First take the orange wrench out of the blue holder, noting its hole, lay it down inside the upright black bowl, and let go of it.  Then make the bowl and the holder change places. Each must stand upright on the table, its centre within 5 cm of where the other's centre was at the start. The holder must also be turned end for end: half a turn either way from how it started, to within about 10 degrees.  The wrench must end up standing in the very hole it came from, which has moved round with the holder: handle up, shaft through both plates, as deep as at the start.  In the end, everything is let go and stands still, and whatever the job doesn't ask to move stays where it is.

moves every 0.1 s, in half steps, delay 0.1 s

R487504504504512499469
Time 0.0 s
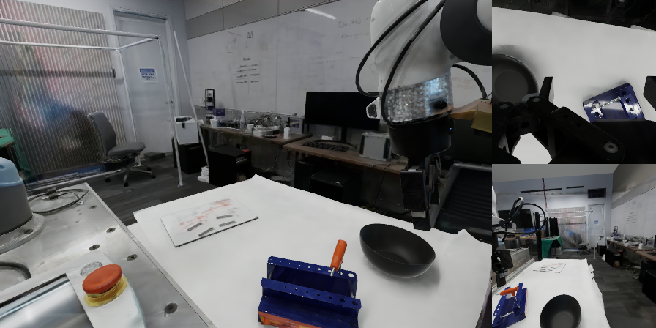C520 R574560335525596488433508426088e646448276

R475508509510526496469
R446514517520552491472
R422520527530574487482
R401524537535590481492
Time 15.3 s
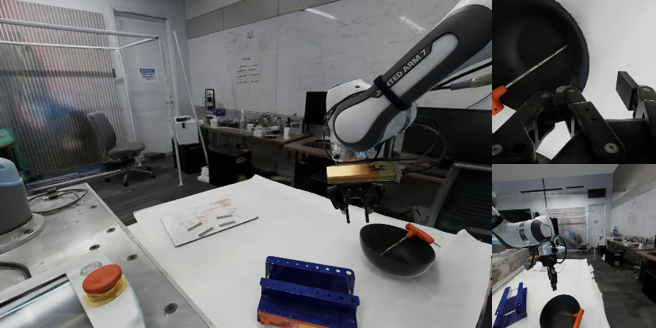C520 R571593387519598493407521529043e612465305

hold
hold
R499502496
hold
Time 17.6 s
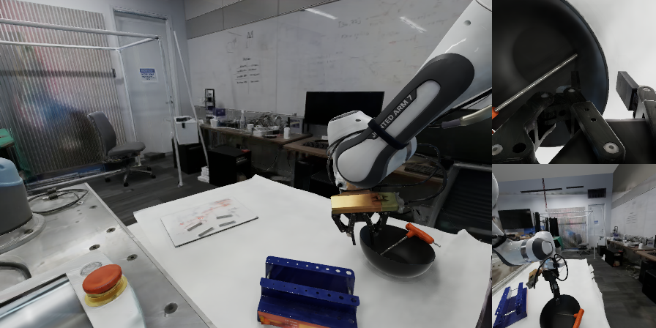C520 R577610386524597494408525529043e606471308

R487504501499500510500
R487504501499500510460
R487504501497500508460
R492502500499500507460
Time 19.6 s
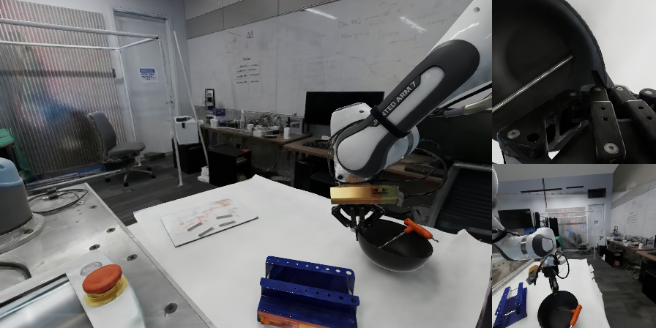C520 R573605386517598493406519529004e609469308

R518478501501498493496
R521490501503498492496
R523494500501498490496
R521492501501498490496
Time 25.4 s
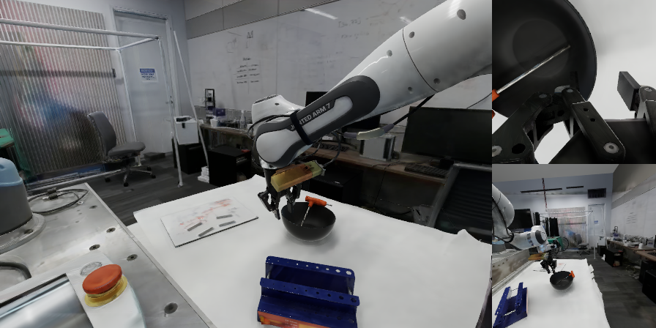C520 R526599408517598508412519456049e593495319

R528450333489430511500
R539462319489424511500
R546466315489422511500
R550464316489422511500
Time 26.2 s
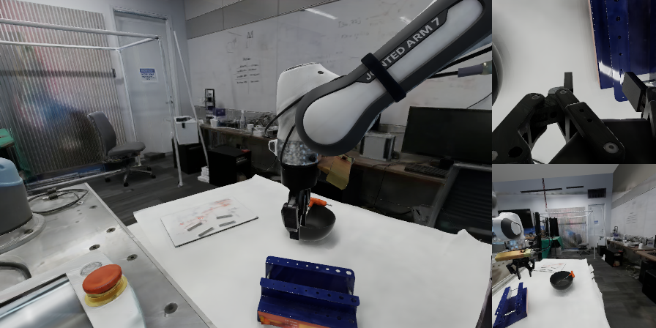C520 R528586364504600501460503408054e611465302

R524490448497476508500
R517498472499488507500
R511502486499496507500
R506502491499498507500
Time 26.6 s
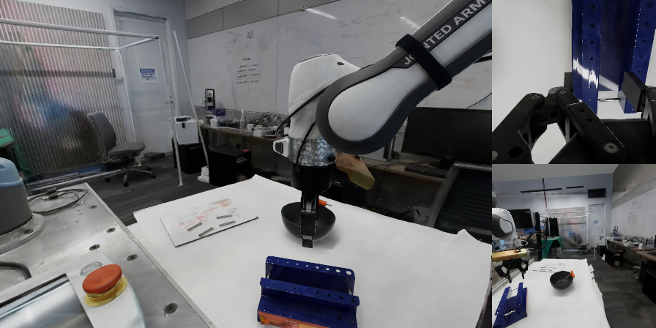C520 R531584357503600500472501404054e616460298

R503502492499500507500
R501502493499500507500
R501500493
R503498494
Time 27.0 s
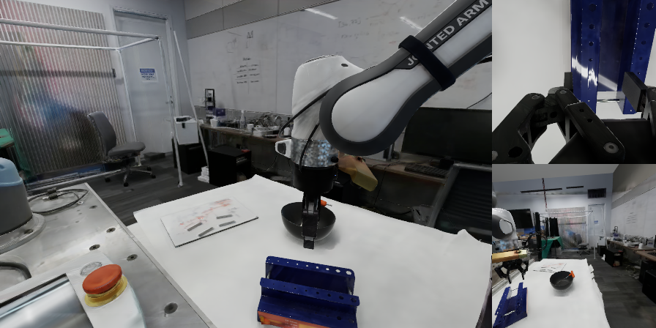C520 R532584356502600500473500404054e616460298

R501498496
hold
hold
hold
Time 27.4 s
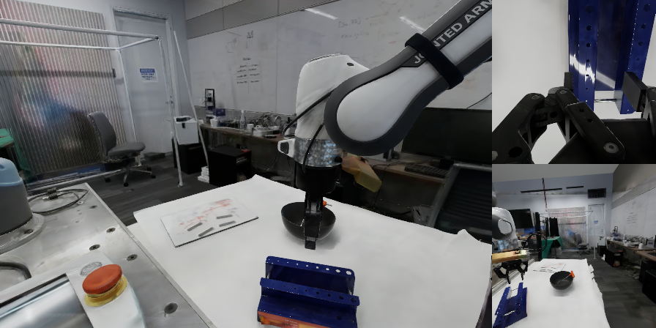C520 R532584355500600499473500404054e618459298

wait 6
R499518501
R499534501
R499564501
R499588501
R499578501
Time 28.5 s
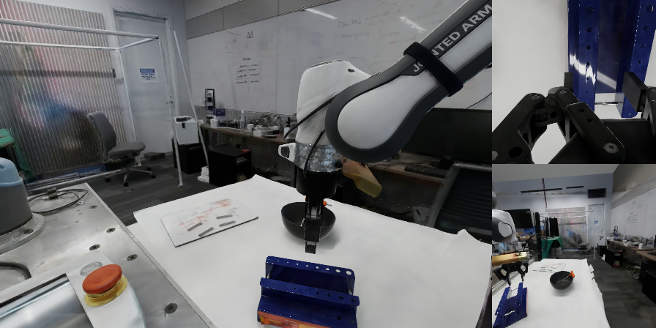C520 R532586355500600500473500404054e617460298

R497582503
R497580503
R494562503
R496552501
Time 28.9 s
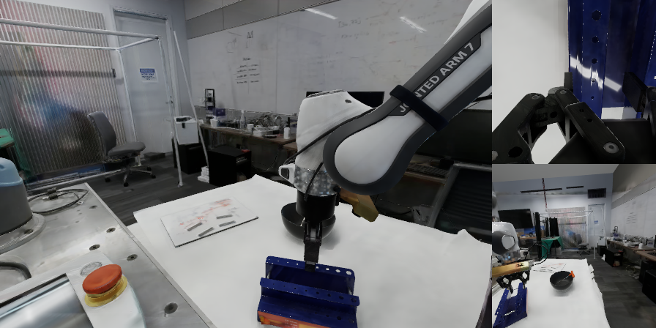C520 R533599355500600499472499404054e612464302

R496544501
R494530503
R494520503
R494512503
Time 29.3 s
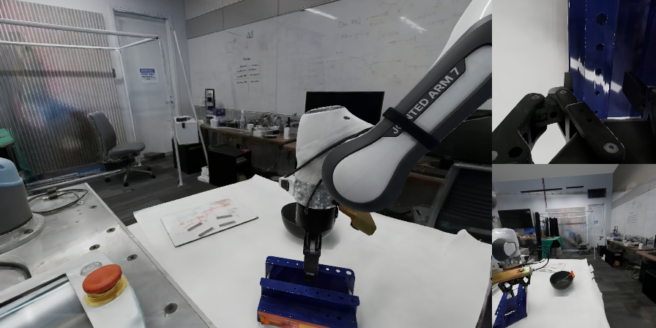C520 R533605355500600499472499404054e610466303

R494508503
R494506503501498499460
R494506503501498499460
R496506504501498499460
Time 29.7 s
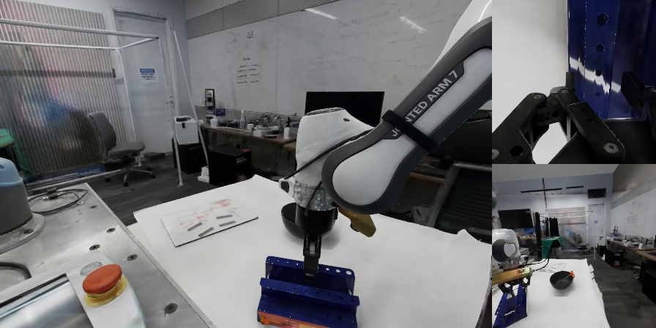C520 R533605355500600499473499404046e609466304

R496504504501498499460
R497502506501498499468
R497502503501498499473
R497502503501498499473
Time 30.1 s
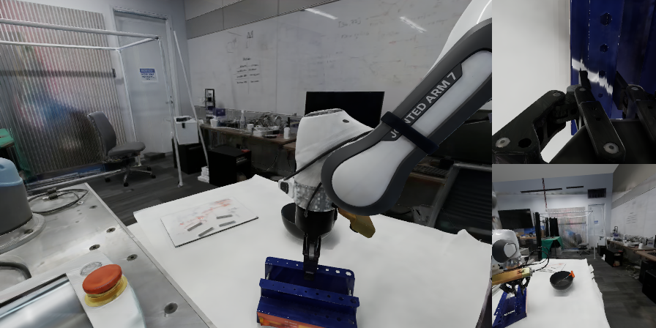C520 R533606355500600499473499404027e609467304

R499502504501500499473
hold
hold
hold
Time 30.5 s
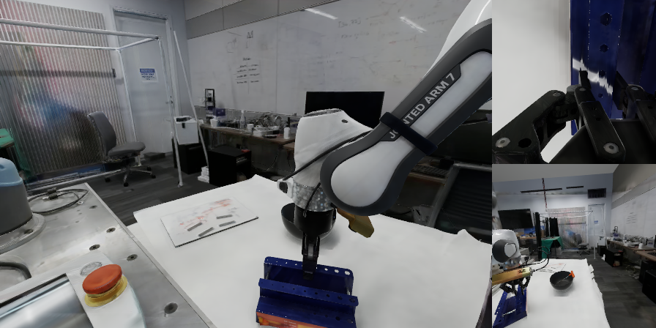C520 R532606355500600500473500404027e609467304

hold
R503480500
R503458500
R503442500
R501426499
R501430499
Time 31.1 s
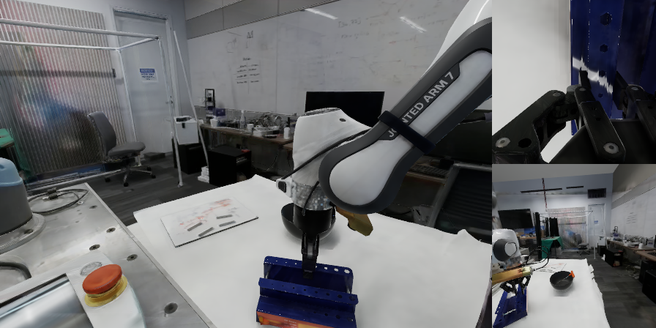C520 R532605356501600500474500403027e609467304

R504436496
R507446493
R508454491
R508456491
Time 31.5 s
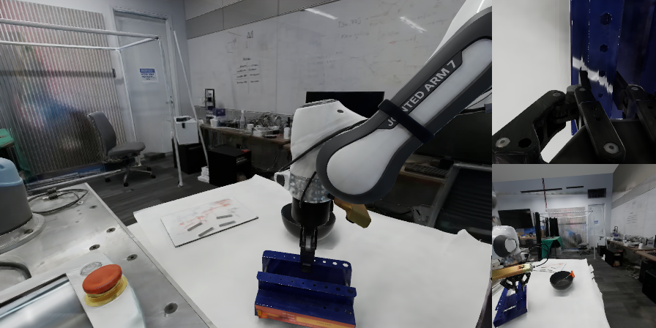C520 R531602356501600500474500403027e610466303

R508456491
R507460493
R506466491
R506480491
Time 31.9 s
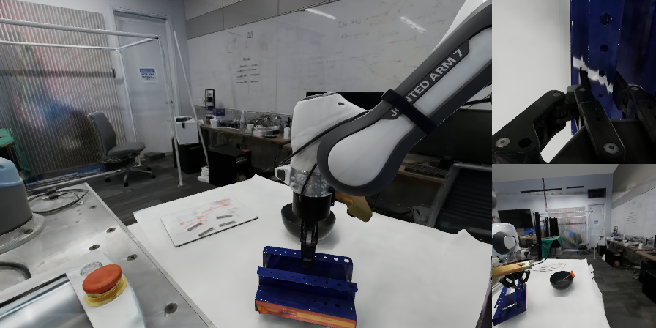C520 R531599356501600500473500404027e611465302

R506494491
R504504493
R500508497
R496508501
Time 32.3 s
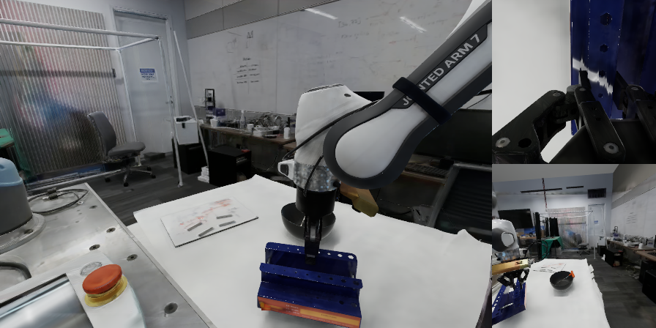C520 R533595355501600500473500404027e613463301

R493504504
R492502506
R492502506
R492502506
R493502504
R494504503
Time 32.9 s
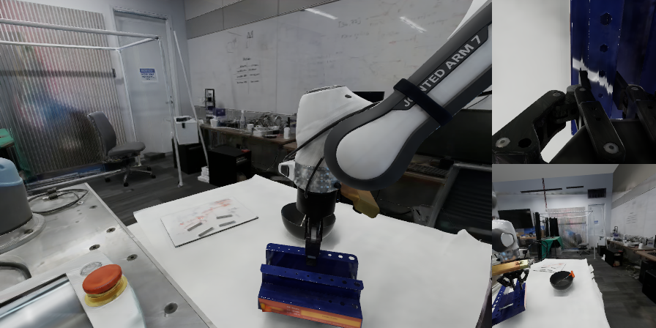C520 R533596355501600500473500404027e613463301

R494504503
R496504501
R496504501
R496504501
R496502501
R496502501
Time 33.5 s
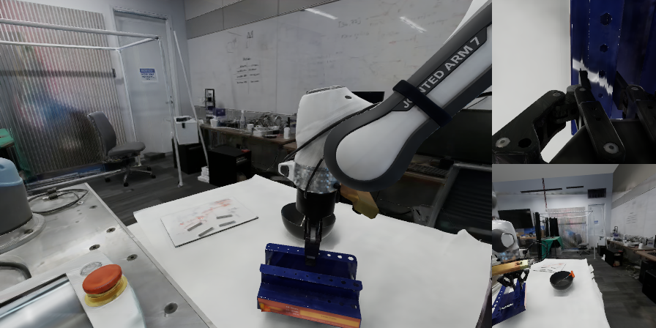C520 R533596355501600500473500404027e613463301

hold
hold
hold
hold
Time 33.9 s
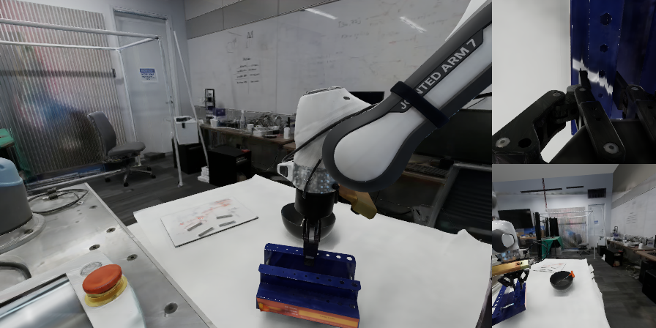C520 R532596355501600500473500404027e613463301

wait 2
R513498499500512500490
R525498500500524500490
R555496501500550500490
R583494501500572500490
R607490500500590500490
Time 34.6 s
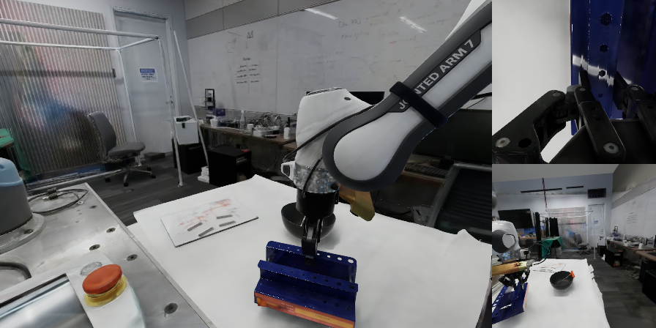C520 R534597356501600499459500409027e613463301

R620484495501600501490
R622480488501606501490
R620478484501608501490
R613478480501610501490
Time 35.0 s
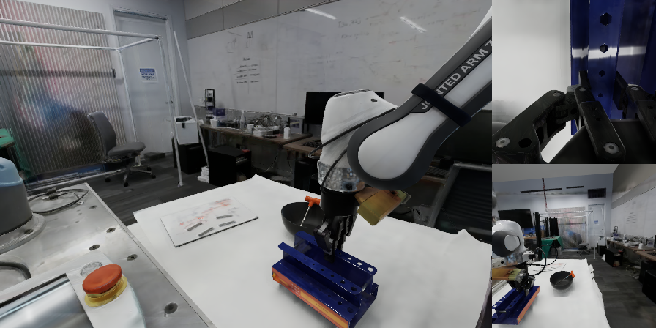C520 R548598359501600499420500440027e618460299

R609480478501610501490
R602482480503610503490
R597484481503608503490
R590484485503608503490
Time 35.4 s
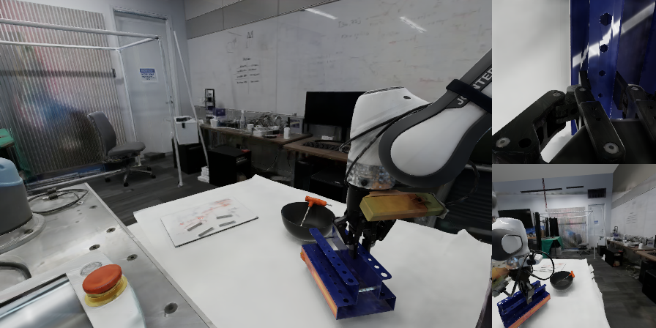C520 R562597359501600499400501493027e625456296

R586484490503608503490
R579484494503608503490
R575486498501608501490
R572488504503608500490
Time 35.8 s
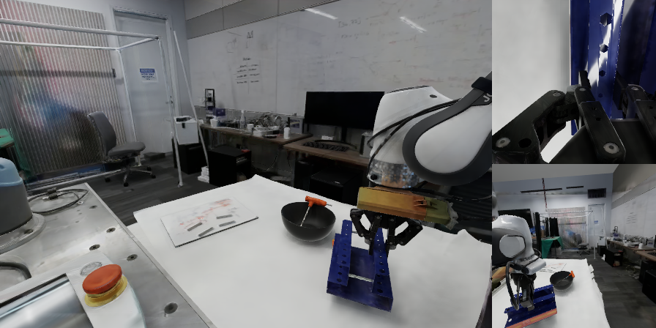C520 R572597360501600498412501547027e630454295

R569488510503608500490
R567492518503606500490
R565494525503606500490
R562496534503606500490
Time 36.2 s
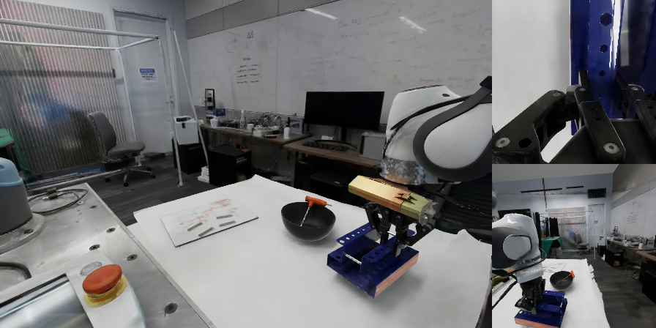C520 R580597363500600498450502587027e633453294

R560500536503608500490
R552504538503604500490
R547508538503598500490
R535528530503574500490
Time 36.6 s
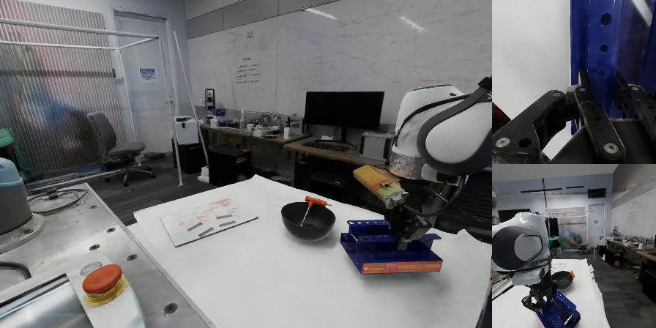C520 R587597369500600499502501600027e634453296

R523548523503550500490
R514552514501528499490
R509550508501514499490
R506532506501506499490
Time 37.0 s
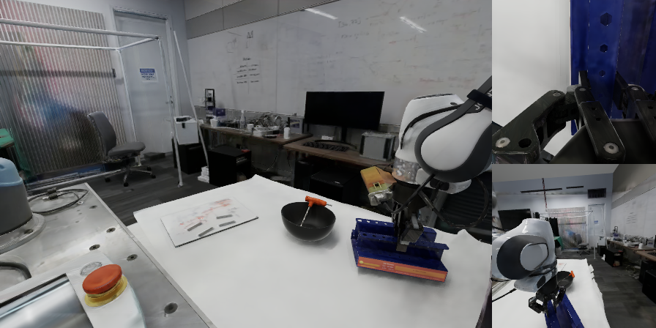C520 R591602372500600500528500596027e632455299

R503516506
R501504504
hold
hold
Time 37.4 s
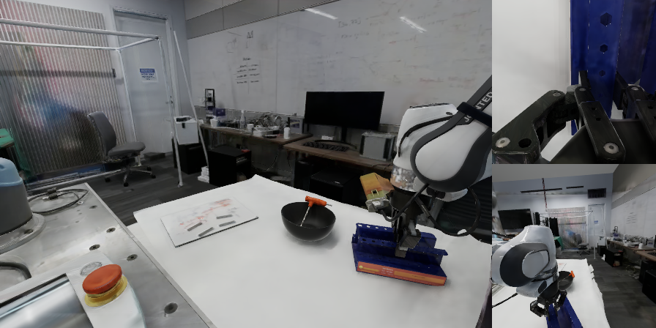C520 R591605372501600500529500596027e629456301

hold
hold
hold
hold
hold
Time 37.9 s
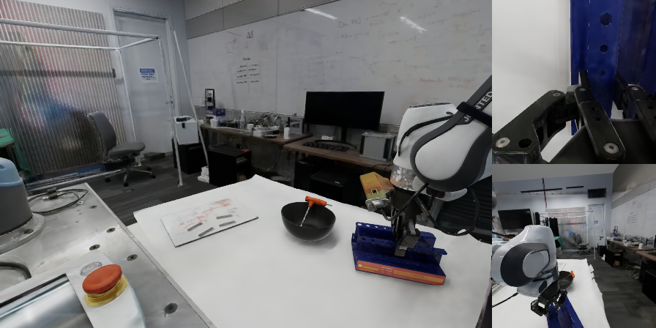C520 R591605373500600500530500596027e629456301

R501500496
R501500496
R501500496
R501500496
R501500496
R501496496499500501519
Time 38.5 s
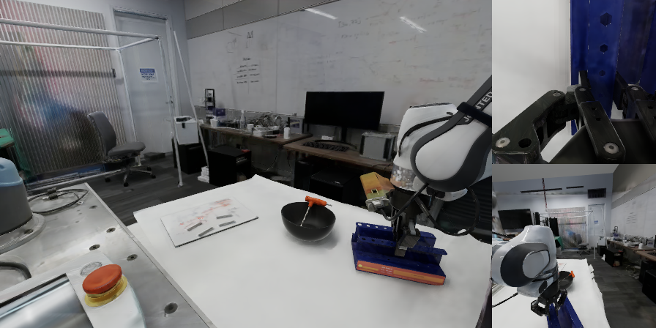C520 R591605373500600500530500596027e629456301

R500492497499500501519
R500486497499500501519
R501484496497500500512
R504464493
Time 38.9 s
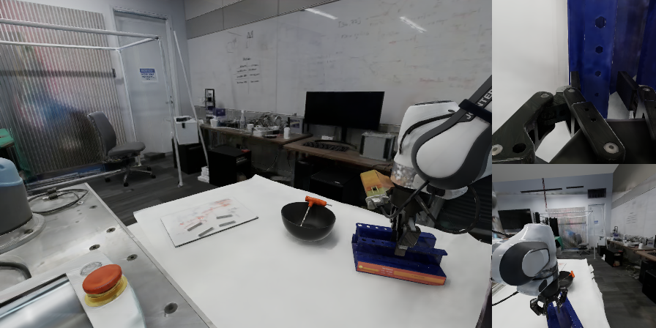C520 R590603374499600501530499595044e630455300

R508446489
R494420497494486494500
R480400509493470493500
R448424530491440492500
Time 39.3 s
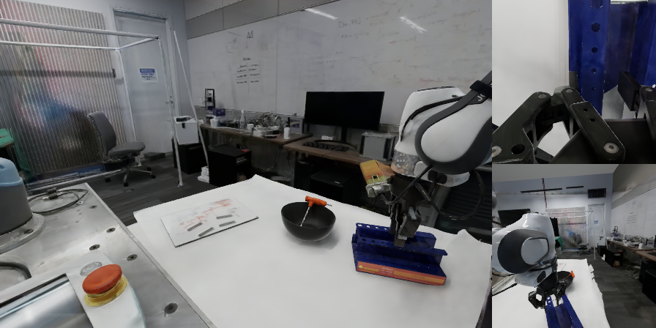C520 R588595374497600501528500596046e634454297

R420456547489414492500
R398494560489396489500
R386522567484390487500
R379542574484388485500
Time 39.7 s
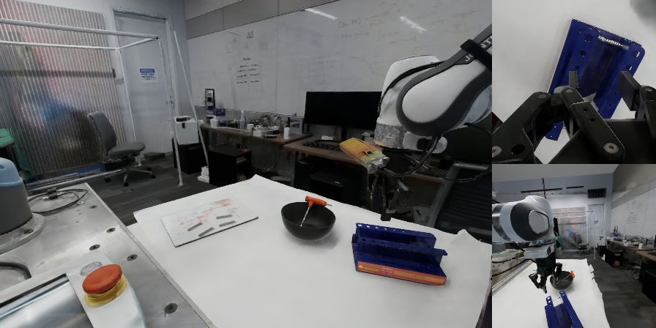C520 R579583379497600500496500600046e635453295

R376550580483386483500
R375552584484386482500
R375552587486386483500
R376550588487386482500
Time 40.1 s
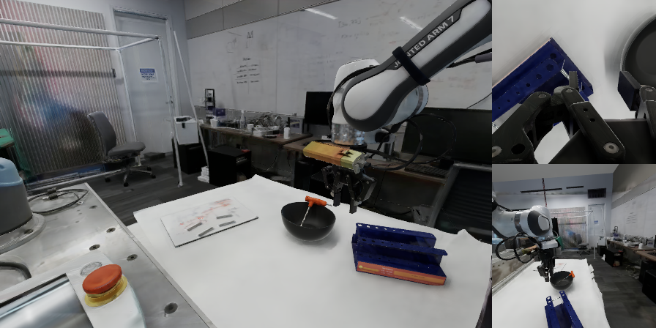C520 R559584389503600496438505578046e620462306

R380550590490386479500
R383550592491384477500
R382552594493384476500
R390552588494394477500
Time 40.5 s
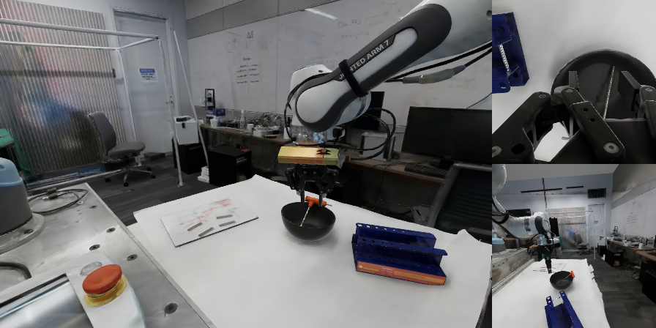C520 R543585398509600497408509539046e609473315

R399552582496404479500
R423552567497426480500
R444548554497444483500
R469544537499464487500
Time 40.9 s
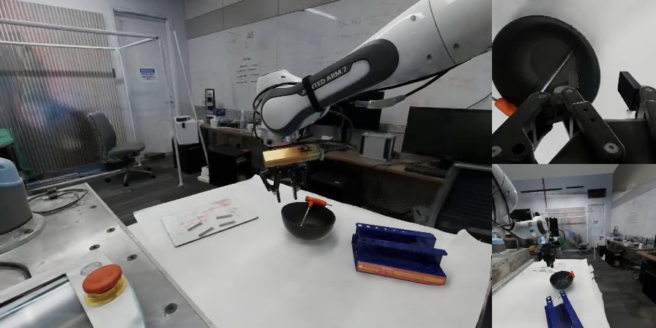C520 R526587408515599503402516489046e599492323

R485538524500478489500
R497534514500486489500
R503532506500490489500
R504530501499492490500
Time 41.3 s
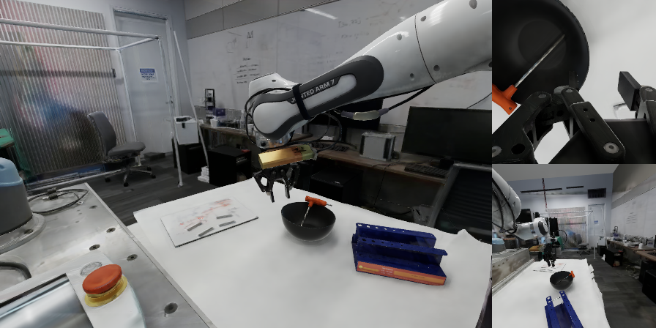C520 R523589412516599504403516480046e596499325

R506532500497492489500
R503530500499494490500
R500522503500496494500
R496512504
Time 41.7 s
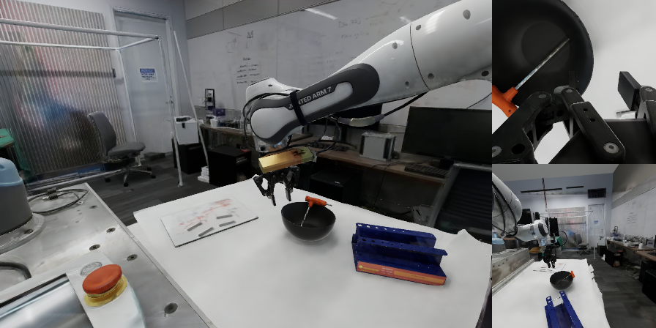C520 R524592411520598504405520477046e595503326

R497500503
R497492500
R499490499
R500494497
